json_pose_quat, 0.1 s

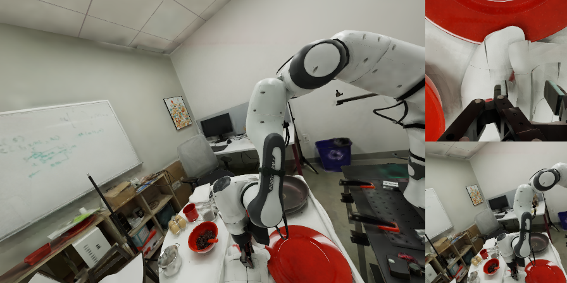R 529 305 53, -1 0 -100, -32 95 0, 48. Camera 255 603 625, 62 -75 -21, -77 -54 -35
{"arm": {"position": [0.529, 0.305, 0.053], "rotation": [0.004, 0.162, -0.987, 0.001], "gripper": 0.048}}

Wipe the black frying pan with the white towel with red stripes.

{"arm": {"position": [0.530, 0.307, 0.047], "rotation": [0.002, 0.161, -0.987, -0.001]}}
